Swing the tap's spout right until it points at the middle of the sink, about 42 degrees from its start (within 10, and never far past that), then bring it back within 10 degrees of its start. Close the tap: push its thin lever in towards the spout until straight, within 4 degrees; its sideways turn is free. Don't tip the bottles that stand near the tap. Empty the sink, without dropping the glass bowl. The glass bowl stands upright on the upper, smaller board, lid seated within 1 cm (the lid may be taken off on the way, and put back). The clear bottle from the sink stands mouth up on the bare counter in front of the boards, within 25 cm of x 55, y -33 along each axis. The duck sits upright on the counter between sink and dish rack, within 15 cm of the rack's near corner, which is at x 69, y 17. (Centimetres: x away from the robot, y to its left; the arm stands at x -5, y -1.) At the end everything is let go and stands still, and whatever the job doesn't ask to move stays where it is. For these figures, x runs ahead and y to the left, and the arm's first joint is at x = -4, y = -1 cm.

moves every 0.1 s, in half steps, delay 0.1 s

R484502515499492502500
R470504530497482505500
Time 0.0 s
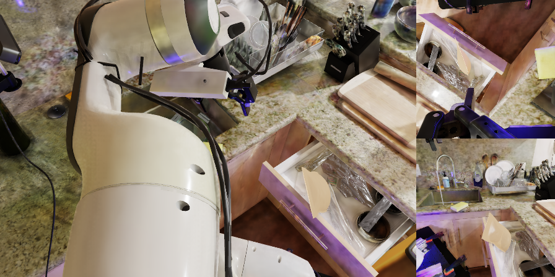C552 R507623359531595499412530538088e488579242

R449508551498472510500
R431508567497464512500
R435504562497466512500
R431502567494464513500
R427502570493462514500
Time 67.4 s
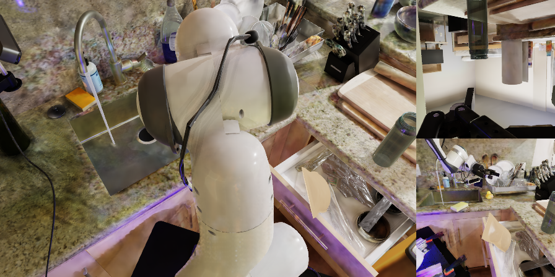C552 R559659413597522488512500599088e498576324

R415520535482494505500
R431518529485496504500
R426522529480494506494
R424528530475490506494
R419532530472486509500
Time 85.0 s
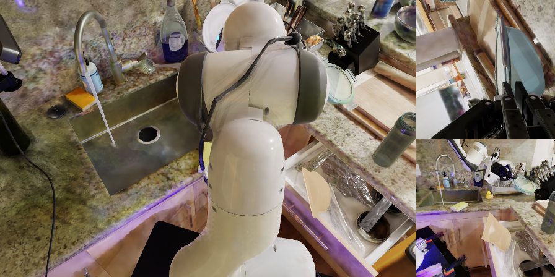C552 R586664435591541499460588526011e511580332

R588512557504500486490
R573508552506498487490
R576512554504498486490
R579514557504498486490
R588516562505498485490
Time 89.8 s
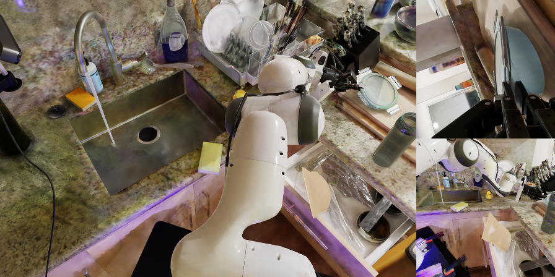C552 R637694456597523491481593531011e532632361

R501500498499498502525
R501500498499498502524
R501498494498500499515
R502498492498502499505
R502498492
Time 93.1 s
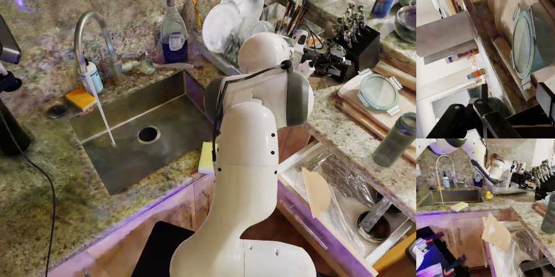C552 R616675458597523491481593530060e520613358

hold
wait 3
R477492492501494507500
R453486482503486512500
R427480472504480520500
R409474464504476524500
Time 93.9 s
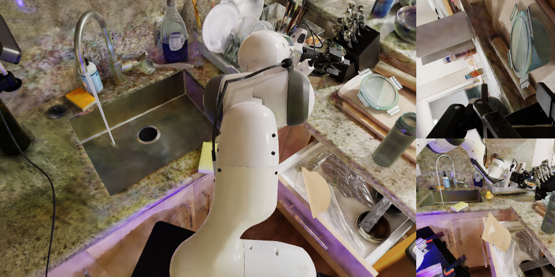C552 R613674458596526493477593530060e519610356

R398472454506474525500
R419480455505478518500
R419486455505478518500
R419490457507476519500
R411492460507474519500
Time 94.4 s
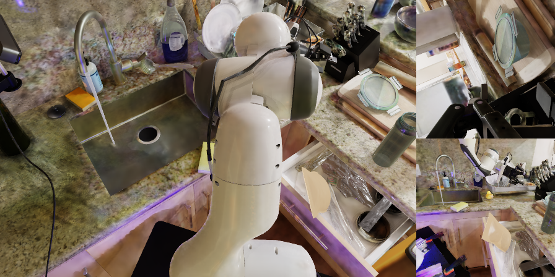C552 R598668454592539504462588528060e516593345

R426492465507478514500
R423488466508478515500
R417488470508478517500
R410488471508476519500
R426492474507480514500
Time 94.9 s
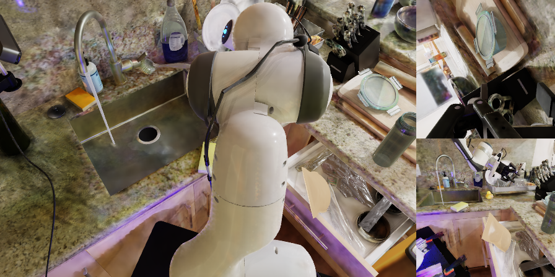C552 R583666451586549516448582524060e514582334

R423492475506480516500
R418496477505480518500
R408496479506478520500
R426498478503484517500
R423498481503484517494
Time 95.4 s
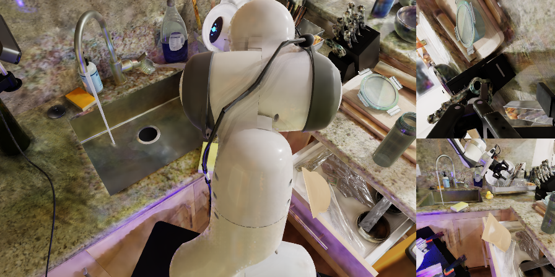C552 R568663450578556528438576521060e512576325

R417500483504482520494
R406502489503480521500
R426502487502484519500
R426502489503484517500
R421502494502482519500
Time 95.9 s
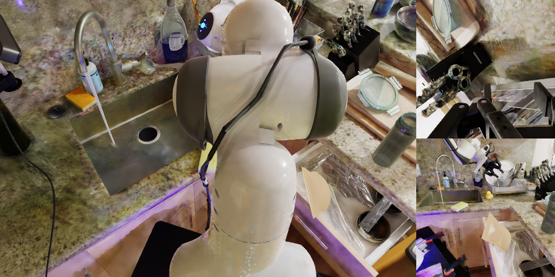C552 R553661449568563537429569515053e511572318

R409504497503480521500
R427504496501484516500
R425504495501484516495
R421504498503484517495
R411506502504482520500
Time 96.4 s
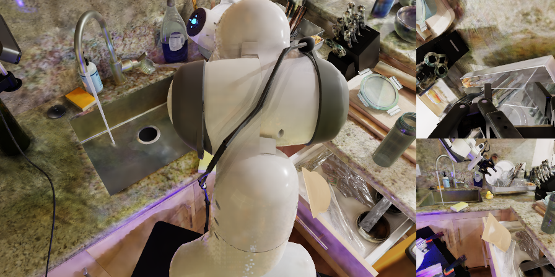C552 R539660451558569544421561509050e510571314

R429506500503486517500
R426504498501486516500
R422504501503484517500
R411504502502482519500
R429504500502486514500
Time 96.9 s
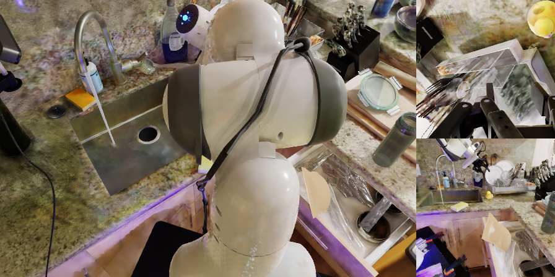C552 R524660453546573551415553502048e508570313

R428504499501486516495
R422504501503484517495
R412504505504482520500
R431504501503486517500
R429506504503486517500
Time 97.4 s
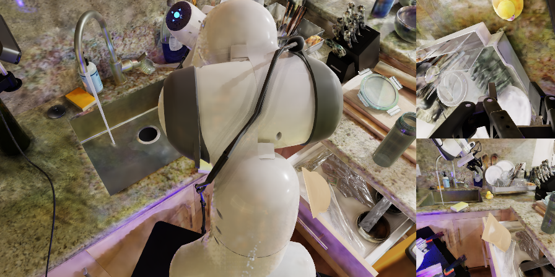C552 R508659455533576556411544494043e507570312

R426508507503484517500
R414510513504482520500
R431512510501486516500
R430520518501486516500
R425524527502484519500
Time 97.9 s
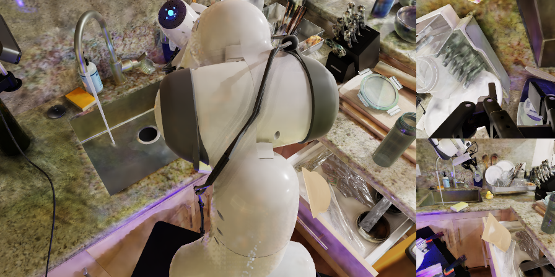C552 R494658456521577560408536486043e506570313

R415530535504482520500
R433528535503486517500
R433530544503486517500
R429530553503484517500
R419532559504482520500
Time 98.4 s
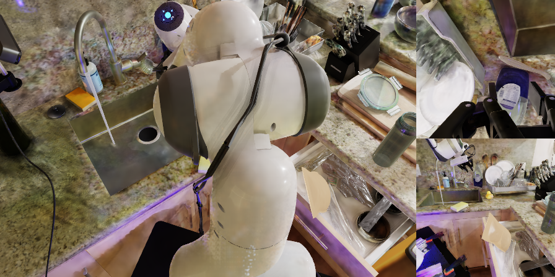C552 R480660459507578563406527477043e505572317

R438530552503486517500
R440536558503486517495
R441538565505486518495
R433542572504484520500
R448538564503486517500
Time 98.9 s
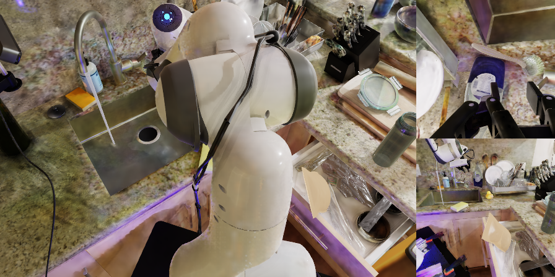C552 R467664466493577564407518468038e505576325

R446542567503486517500
R444542571505486518500
R437546577506484520500
R449540566505488518500
R447544570505488518500
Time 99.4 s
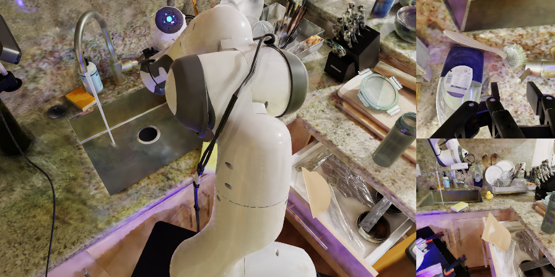C552 R456669474480575563409511459038e506583336

R445546574505488518500
R437548577506486520500
R451542565505490518500
R456550570504492515500
R459556573505494513500
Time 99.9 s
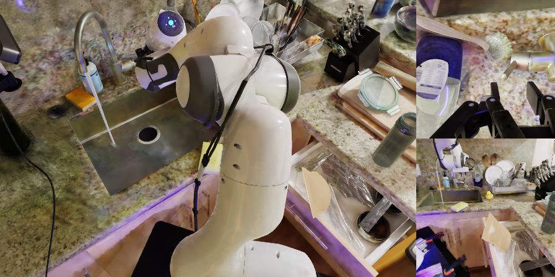C552 R445674483469572562413504451038e509594347

R457564577504496511500
R457574581503498508500
R456582579502500505500
R456584574
R457564548
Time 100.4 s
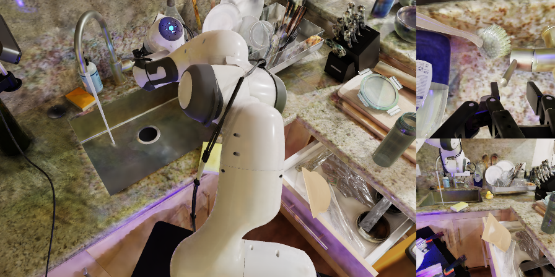C552 R438682493463569562414500449038e507607355

R458542522
R462522500
R470508488
R470506479
R474508476
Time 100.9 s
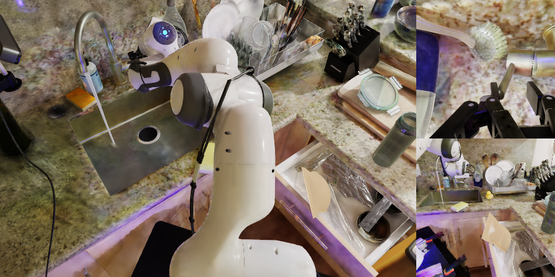C552 R433686496463569563414501448038e503614359

R471510473
R472512469
R472514467
R472516465
R475516464
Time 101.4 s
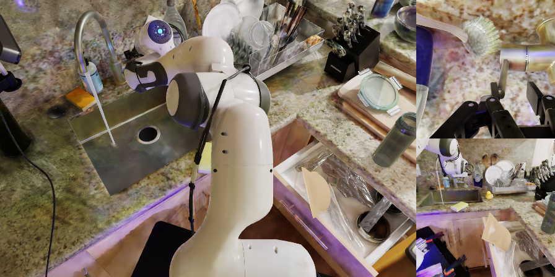C552 R430684495463568563414501448038e501612358

R479518466
R488520470
R492522474
R497522479
R499522479
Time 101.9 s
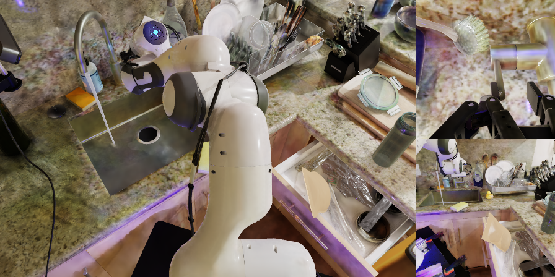C552 R427683493462568563415501448038e500611357

R500522482
R500522482
R501518485
R501512489
R500506491
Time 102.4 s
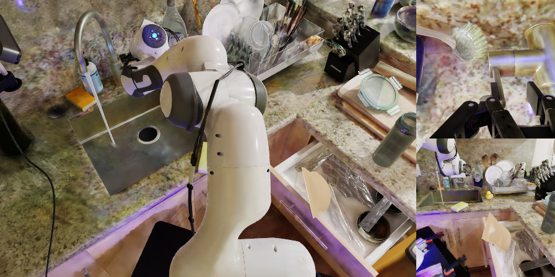C552 R427686491463569563414500449038e499610356

R498502495
R497500496
R496498498
R496496500
R496496500
R496496500
R496496500
R496496500
R496496500
R496496500
R496496500
R511490501
R529482500
R541460479500498500508
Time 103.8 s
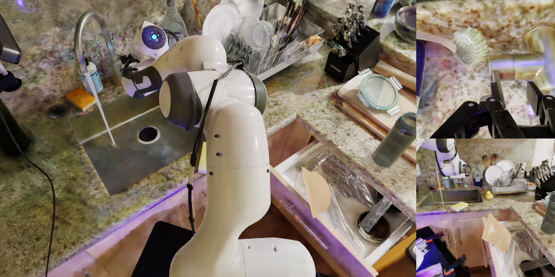C552 R427686490464569563413500450038e499609356

R555440459500498500508
R565424438501498498514
R576418423500498496509
R576428423500500496511
R574440429498500495505
